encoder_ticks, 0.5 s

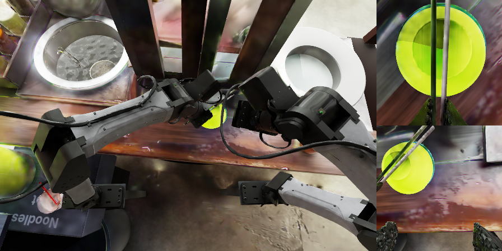R joints 39 68 73 -77 12 50, 202 -187 227, 37 3 -93, -20 -97 -11, 68. L joints -55 111 89 -45 0 -1, 262 -67 118, 22 -32 -92, -82 -57 0, 12. Camera 7 -2 730, 33 -3 -94, -2 -100 2
2496,2820,2880,1176,2188,2617,68,1420,3307,3064,1531,2045,2042,12

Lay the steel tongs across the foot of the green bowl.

2496,2820,2880,1176,2188,2617,68,1419,3303,3064,1536,2040,2039,0
